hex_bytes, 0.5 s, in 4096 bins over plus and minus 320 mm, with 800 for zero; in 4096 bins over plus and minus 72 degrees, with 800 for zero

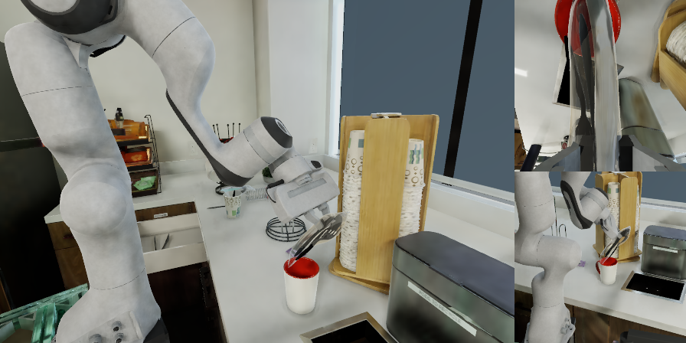R 140 262 522, 47 73 -50, 73 0 68, 17. Camera 506, -1 26 97, 100 4 0

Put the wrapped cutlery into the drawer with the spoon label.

7BE7CD68E8488BB8B8D58
